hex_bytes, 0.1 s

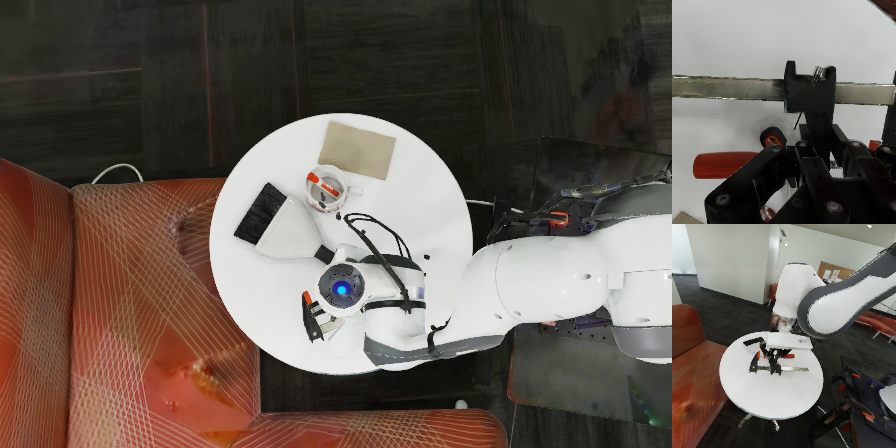R 0 1297 50, 0 100 -2, -90 -1 -44, 24. Camera 1422, -1 99 16, 100 1 0

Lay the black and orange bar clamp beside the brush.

7F285681B7FC7F38F8FF0
